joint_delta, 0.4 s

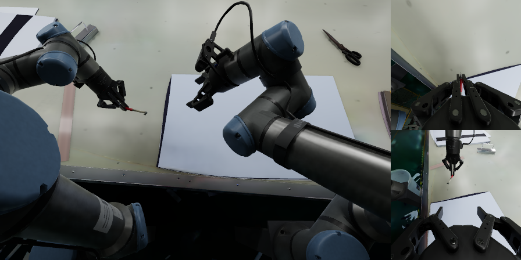R joints -48 -89 -121 -26 110 -27, 437 14 250, 16 61 -78, 97 -26 0, 88. L joints -70 -100 -112 -76 74 -43, 473 282 112, -17 -35 -92, 90 -43 0, 9. Camera 74 2 748, 43 0 -90, 1 -100 0

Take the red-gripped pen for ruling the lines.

R510465519509513479500 L505516486503480463491
